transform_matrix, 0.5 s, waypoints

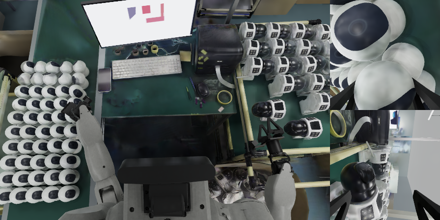R 353 -494 175, 99 11 -13, 13 0 99, 89. L 462 468 68, 14 52 -84, -52 -69 -51, 72. Camera 140 6 1165, 29 -2 -96, -4 -100 1
right matrix: -0.109 0.132 0.985 0.353 0.994 0.002 0.110 -0.494 0.013 0.991 -0.131 0.175; gripper: 0.089
left matrix: 0.845 -0.515 0.142 0.462 -0.506 -0.686 0.522 0.468 -0.172 -0.513 -0.841 0.068; gripper: 0.072

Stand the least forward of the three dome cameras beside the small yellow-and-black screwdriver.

right matrix: -0.113 0.147 0.983 0.352 0.993 -0.004 0.115 -0.493 0.021 0.989 -0.145 0.172; gripper: 0.090
left matrix: 0.841 -0.518 0.159 0.466 -0.514 -0.672 0.533 0.455 -0.169 -0.529 -0.831 0.091; gripper: 0.031
